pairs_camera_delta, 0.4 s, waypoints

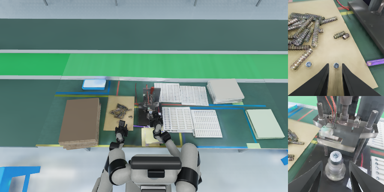R 67 149 1215, -27 -56 78, 95 -26 14, 42. L -155 241 1275, 23 -44 87, 97 22 -14, 20. Camera 1238, 0 -53 -85

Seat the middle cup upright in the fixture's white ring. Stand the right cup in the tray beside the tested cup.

R: position x=-3 y=-9 z=+8 rotation rx=+0.4 ry=-0.7 rz=+0.9 grip=+1 | L: position x=+0 y=+0 z=+0 grip=+2
